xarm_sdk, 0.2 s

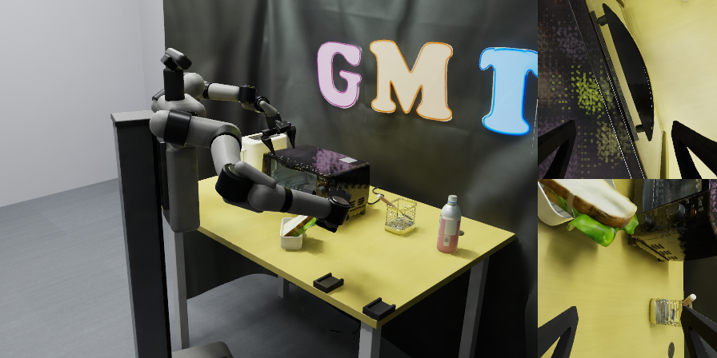R 397 -260 175, 32 79 -52, 56 29 78, 80. L 422 180 249, 24 -25 -94, -97 1 -25, 78. Camera -350 -1635 851, 34 87 -34, 93 -37 0
right.set_servo_cartesian([396.7, -259.9, 174.9, 124.0, -20.6, 144.9])
right.set_gripper_position(757)
left.set_servo_cartesian([422.0, 179.6, 249.4, -164.9, -13.6, -94.4])
left.set_gripper_position(733)

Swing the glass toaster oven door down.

right.set_servo_cartesian([400.3, -257.0, 176.0, 123.1, -26.1, 144.2])
right.set_gripper_position(760)
left.set_servo_cartesian([434.3, 176.6, 249.1, -165.0, -16.2, -87.9])
left.set_gripper_position(740)
